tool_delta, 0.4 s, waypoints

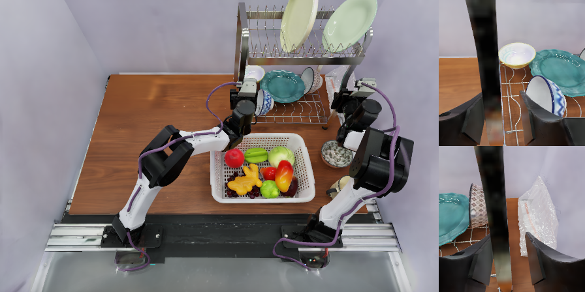R 480 680 611, 10 3 99, 99 -4 -10, 42. L 98 679 607, 8 2 100, 100 -5 -8, 42. Camera 857, 0 87 49, 100 0 0

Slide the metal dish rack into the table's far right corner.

R496488483507497501501 L504488494506500501501
